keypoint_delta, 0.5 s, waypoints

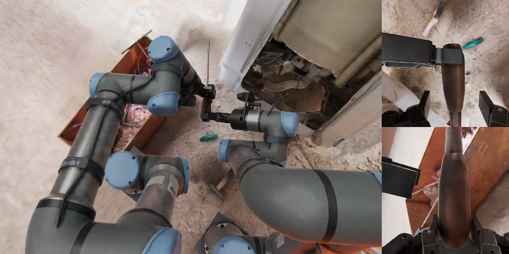R 58 886 276, -82 51 25, 56 81 18, 39. L 42 832 321, 37 92 -9, -90 39 18, 61. Camera 1232, 0 97 25, 100 0 0

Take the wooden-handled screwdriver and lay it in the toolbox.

R500500500522531507478468493 L512541496508499494500500503
